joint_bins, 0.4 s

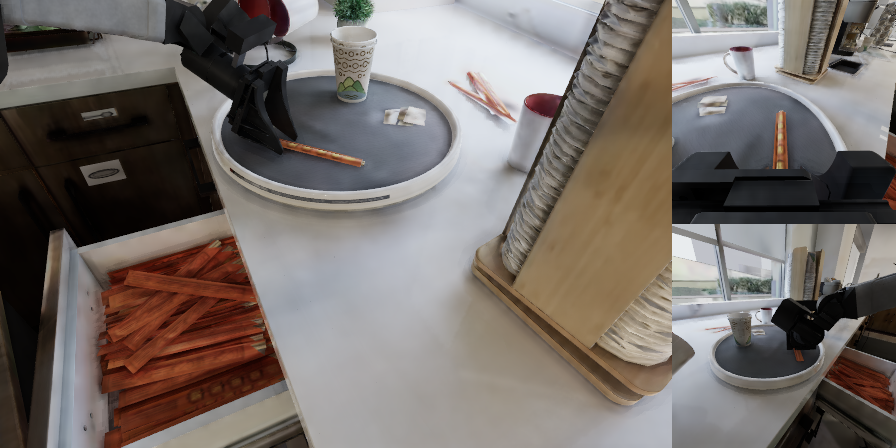R joints 13 153 133 -41 61 55, 589 6 36, 43 -80 -42, -87 -49 5, 48. Camera 300 -493 393, 46 56 -69, 79 -62 2

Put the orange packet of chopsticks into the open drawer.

128 129 131 125 129 129 154
